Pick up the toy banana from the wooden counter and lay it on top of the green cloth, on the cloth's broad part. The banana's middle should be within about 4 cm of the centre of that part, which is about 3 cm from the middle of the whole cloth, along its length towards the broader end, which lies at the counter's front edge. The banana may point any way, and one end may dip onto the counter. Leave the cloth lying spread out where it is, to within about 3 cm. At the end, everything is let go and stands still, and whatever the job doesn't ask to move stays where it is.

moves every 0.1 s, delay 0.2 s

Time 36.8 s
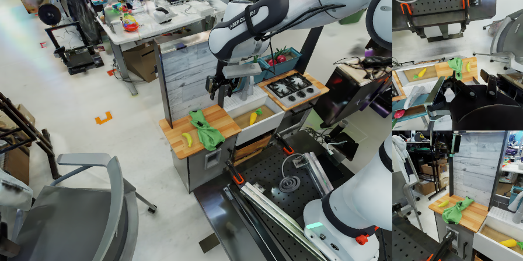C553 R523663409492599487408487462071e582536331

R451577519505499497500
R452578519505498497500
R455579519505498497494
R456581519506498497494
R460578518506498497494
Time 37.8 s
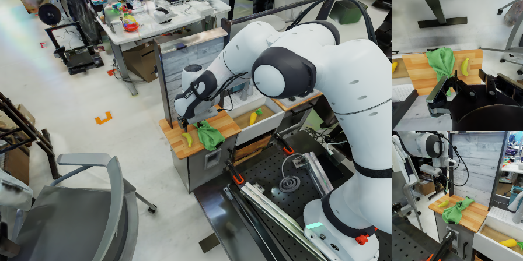C553 R495720413499600497411498455064e554574349

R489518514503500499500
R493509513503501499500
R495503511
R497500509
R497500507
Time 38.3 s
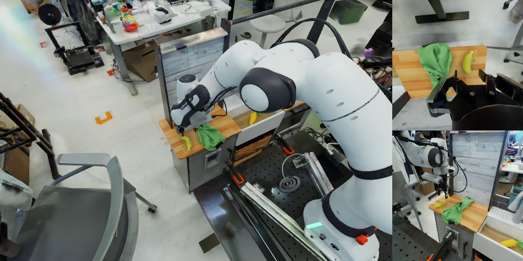C553 R492726415499600498411499455064e550583350

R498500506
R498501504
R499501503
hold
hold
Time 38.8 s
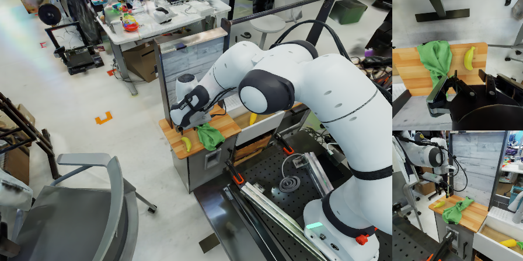C553 R491726416500600500410500455064e550583350

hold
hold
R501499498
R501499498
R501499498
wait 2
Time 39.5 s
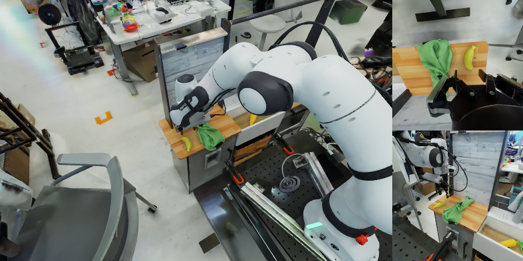C553 R492726417500600500410501456064e550584350

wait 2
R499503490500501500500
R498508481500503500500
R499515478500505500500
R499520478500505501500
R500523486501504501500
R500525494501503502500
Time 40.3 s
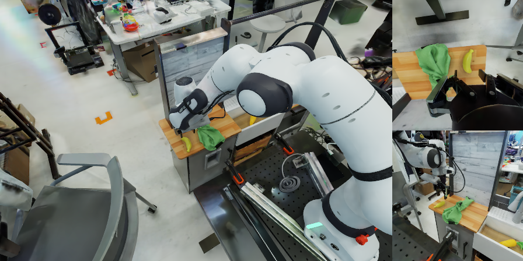C553 R491729411502600499409502459064e548585349

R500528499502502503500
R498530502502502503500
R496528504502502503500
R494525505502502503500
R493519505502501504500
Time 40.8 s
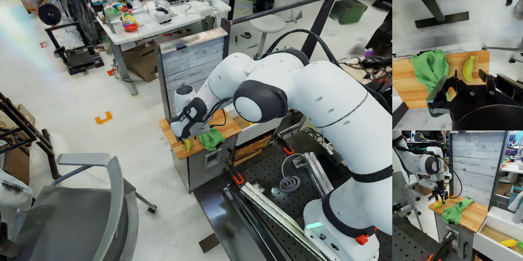C553 R493737409504600498409503460064e547589349

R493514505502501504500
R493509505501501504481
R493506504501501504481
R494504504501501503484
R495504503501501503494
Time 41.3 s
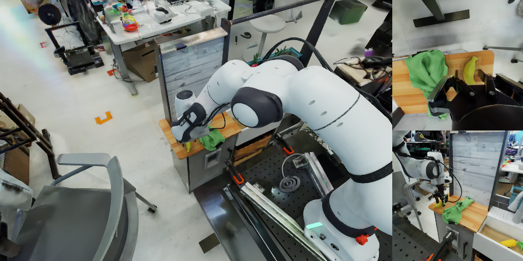C553 R492741409503600499409503460050e547594349

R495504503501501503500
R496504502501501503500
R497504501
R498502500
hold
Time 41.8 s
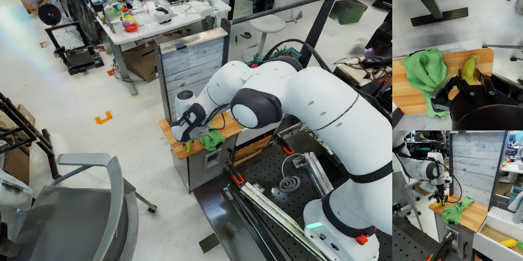C553 R491742410501600500408501461044e546594349

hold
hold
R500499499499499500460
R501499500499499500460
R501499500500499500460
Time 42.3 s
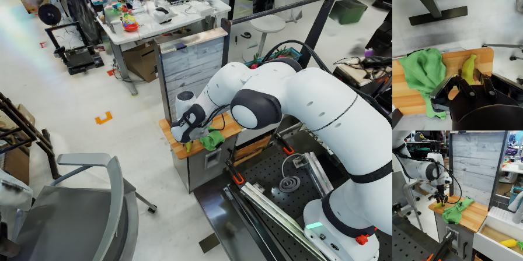C553 R491742410500600500408500461041e546595349

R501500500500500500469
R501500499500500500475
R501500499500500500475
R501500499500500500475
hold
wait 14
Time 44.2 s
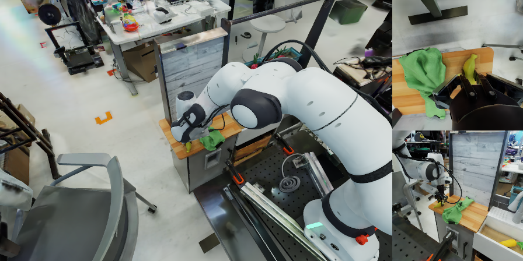C553 R491742410500600501408500461026e547594349

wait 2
R501488499
R501475499
R509459507
R516445516
R532452529
R546465538
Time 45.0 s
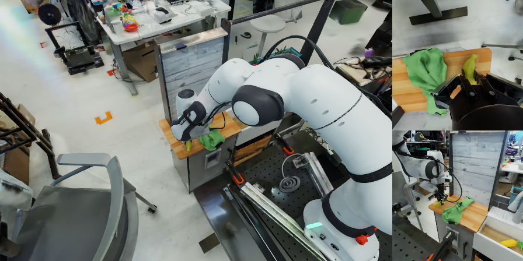C553 R492736411499600501408500460025e548590350

R556481543
R558492545498500498490
R547506537
R535515529
R517521518
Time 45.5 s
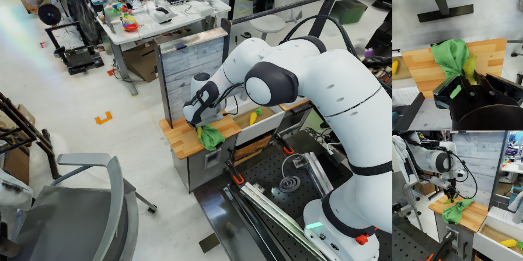C553 R511729427499600501408500461025e556584356

R504525511
R494522509
R491518509
R491511511
R493506512
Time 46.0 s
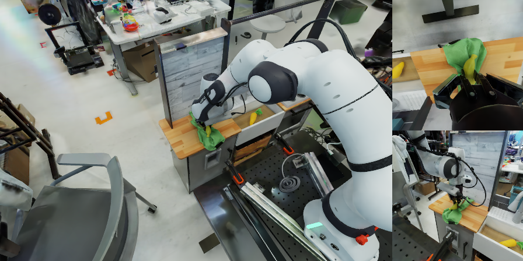C553 R517736429500600499408500461025e559587360

R494503512
R494501511
R495501511
R495502510
R496502509
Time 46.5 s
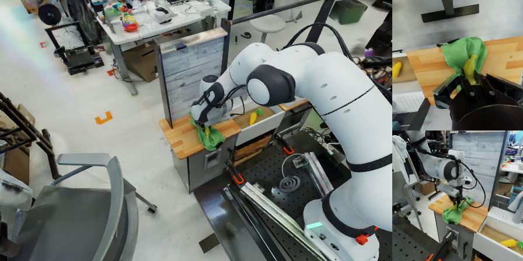C553 R516737430500600500408500460025e559590360

R498502506
R500501504
R501500502
hold
R502499500
